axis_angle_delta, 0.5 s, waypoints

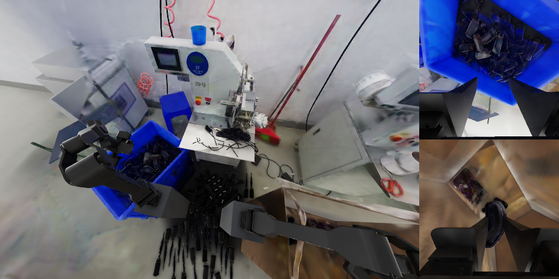R -27 -643 -16, 0 -2 -100, -74 68 -2, 21. L 188 482 40, 13 16 -98, -99 -4 -14, 57. Camera -23 -58 664, 53 11 -84, 20 -98 0

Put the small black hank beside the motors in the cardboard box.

right position: -0.1 -0.3 -20.8; rotation: -0.89 0.07 -0.44 0.4; gripper: 0.0
left position: 0.0 0.0 0.0; rotation: 0.81 0.53 -0.25 0.1; gripper: 5.8
